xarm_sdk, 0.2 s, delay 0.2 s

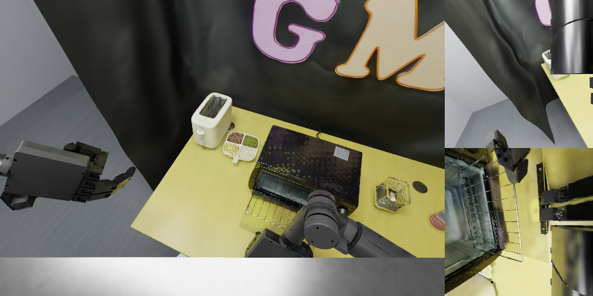R 203 -201 89, 74 -34 -58, -3 -88 48, 53, tips -107 -43 148, -125 -95 151, -104 -116 153, -52 -80 41, -34 -101 42. L 354 402 364, 90 29 -33, 29 -96 -4, 163, tips -105 6 160, -199 182 118, -177 207 118, -47 84 40, -29 104 40. Base. Camera 36 0 850, 59 0 -81, 0 -100 0
right.set_servo_cartesian([202.6, -200.8, 89.1, 140.2, -41.3, 26.8])
right.set_gripper_position(276)
right.move_thumb(-106.7, -42.9, 148.2)
right.move_index(-125.2, -95.0, 151.0)
right.move_middle(-104.0, -115.6, 153.5)
right.move_ring(-51.6, -80.0, 40.7)
right.move_little(-34.4, -101.0, 42.0)
left.set_servo_cartesian([354.0, 402.2, 364.4, -173.4, -70.8, 10.7])
left.set_gripper_position(825)
left.move_thumb(-105.0, 6.0, 160.2)
left.move_index(-199.1, 182.1, 118.1)
left.move_middle(-177.4, 207.1, 118.4)
left.move_ring(-47.0, 83.9, 40.0)
left.move_little(-28.7, 103.7, 40.2)
base.move(0.0, 0.0, 0.0)

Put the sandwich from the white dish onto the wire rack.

right.set_servo_cartesian([196.7, -200.5, 107.4, 143.7, -46.2, 19.3])
right.set_gripper_position(288)
right.move_thumb(-106.6, -42.1, 148.7)
right.move_index(-129.0, -98.6, 151.3)
right.move_middle(-107.7, -119.3, 153.8)
right.move_ring(-51.7, -80.1, 40.7)
right.move_little(-34.6, -101.2, 41.5)
left.set_servo_cartesian([354.1, 402.0, 364.4, -173.5, -70.9, 10.7])
left.set_gripper_position(821)
left.move_thumb(-105.0, 5.9, 160.2)
left.move_ring(-47.0, 83.8, 40.0)
left.move_little(-28.9, 103.8, 39.9)
